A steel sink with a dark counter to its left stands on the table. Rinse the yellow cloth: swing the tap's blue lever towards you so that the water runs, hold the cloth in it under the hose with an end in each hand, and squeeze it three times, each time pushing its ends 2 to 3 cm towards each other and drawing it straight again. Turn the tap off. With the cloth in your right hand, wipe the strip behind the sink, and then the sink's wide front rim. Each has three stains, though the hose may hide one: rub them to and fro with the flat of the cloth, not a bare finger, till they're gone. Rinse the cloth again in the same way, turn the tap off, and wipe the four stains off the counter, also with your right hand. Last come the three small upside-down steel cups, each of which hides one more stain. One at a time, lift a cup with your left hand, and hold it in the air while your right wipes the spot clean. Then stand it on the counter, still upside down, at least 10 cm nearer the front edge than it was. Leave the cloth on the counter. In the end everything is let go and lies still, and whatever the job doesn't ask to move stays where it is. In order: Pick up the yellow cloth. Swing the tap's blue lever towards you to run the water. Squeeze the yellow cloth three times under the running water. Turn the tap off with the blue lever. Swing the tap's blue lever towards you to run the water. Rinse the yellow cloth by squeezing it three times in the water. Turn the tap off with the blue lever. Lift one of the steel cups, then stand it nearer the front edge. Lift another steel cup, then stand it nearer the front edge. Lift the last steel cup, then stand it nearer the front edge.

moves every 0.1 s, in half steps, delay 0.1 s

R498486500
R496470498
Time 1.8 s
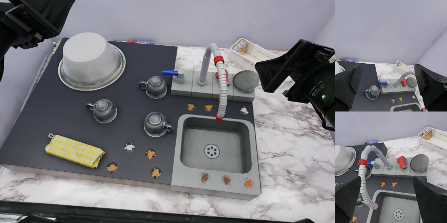C559 R560581328484518597594533509088 L455549334532482593581455463087

R472456493500492496500
R449436486502484494500
R427450480502478490500
R423478478501478486500
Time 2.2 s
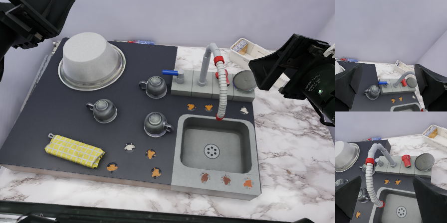C559 R556579328480521596594532513088 L455549334532482593581455463087

R425506480499478482500
R429520481499480482500
R431524485499480482500
R431530485501480482500
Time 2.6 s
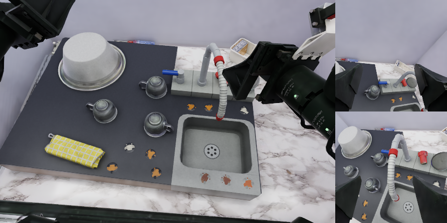C559 R540579324465524591592527528088 L455549334532482593581455463087

R452526492501486484500
R448530495501486484500
R442526495503484486500
R425530490503478486500
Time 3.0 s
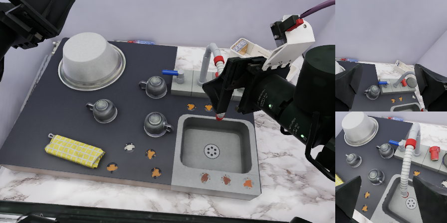C559 R530584321458529586590521537088 L455549334532482593581455463087

R442524495503482488500
R442522497505482488500
R438518495505480490500
R419524488505476488500
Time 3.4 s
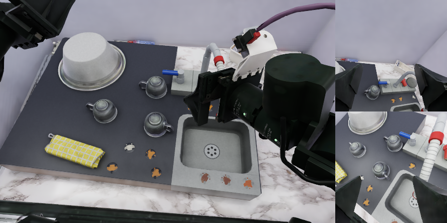C559 R521590318451535580587516547088 L455549334532482593581455463087

R435520491506480492500
R434520493506480492500
R434516493506478492500
R415520488505472490500
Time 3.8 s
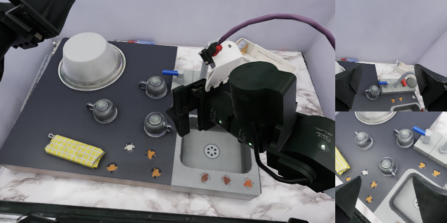C559 R511596316445539574583512555088 L455549334532482593581455463087

R429514489504476492500
R427504488506474496500
R423492488508474498500
R409492484508470498500
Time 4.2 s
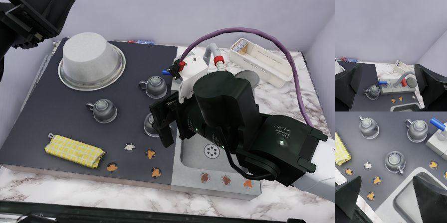C559 R503605314442547567578507562088 L455549334532482593581455463087

R421484490508474502500
R421486490506474502500
R419484490506472502500
R403486487506468500500
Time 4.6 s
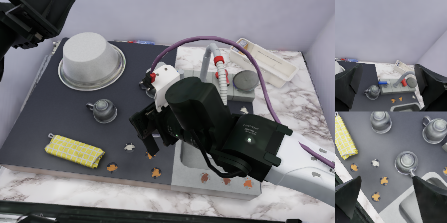C559 R492611311437552558570504572088 L455549334532482593581455463087

R417486486506472502500
R419492486506472500500
R419492484506472500500
R403492485506468500500
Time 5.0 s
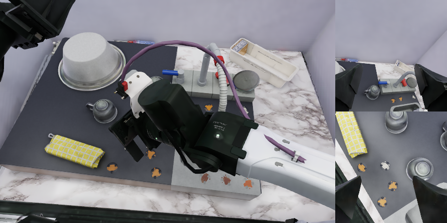C559 R481615309434556549561502579088 L455549334532482593581455463087

R421492484504474500500
R423498482504474498500
R423502482502472496500
R411504480502470496500
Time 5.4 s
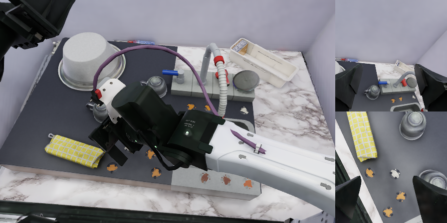C559 R470619307431559541552501586088 L455549334532482593581455463087

R431504481502474496500
R437516477500474494500
R437518479500476494500
R427514482502474496500
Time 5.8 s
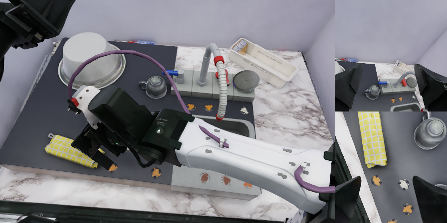C559 R460624305429563533543500590088 L455549334532482593581455463087

R443508483502480498500
R457512484502482498500
R465508488502486500500
R462502494502488504500
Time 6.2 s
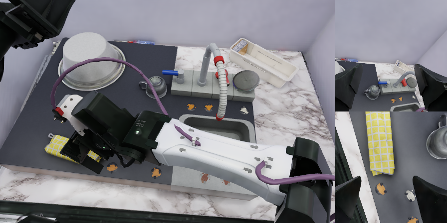C559 R454630304430566528536500593088 L455549334532482593581455463087

R462504494502488504500
R464500494502490504500
R466490494504490506500
R466484496504490508500
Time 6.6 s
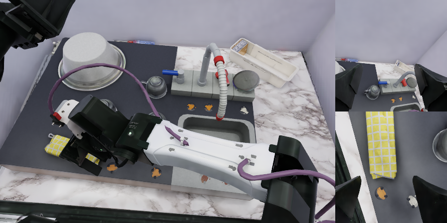C559 R451635304431568525534500594088 L455549334532482593581455463087

R470484495504492510500
R470486497504492510500
R468490500504492510500
R470488497504492510500
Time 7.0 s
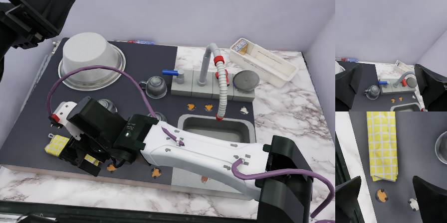C559 R450636303431568524533500594088 L455549334532482593581455463087

R472488497504492508500
R476482497504494510500
R476478497504494510500
R476476497504494510500
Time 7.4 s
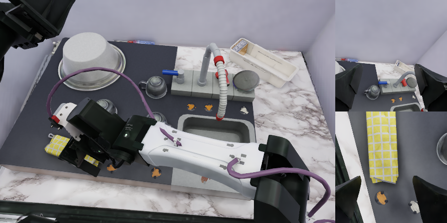C559 R449638304431568524533500594088 L455549334532482593581455463087

R478478495504494508500
R480480497504494508500
R482482499504496508500
R488486501502498506500
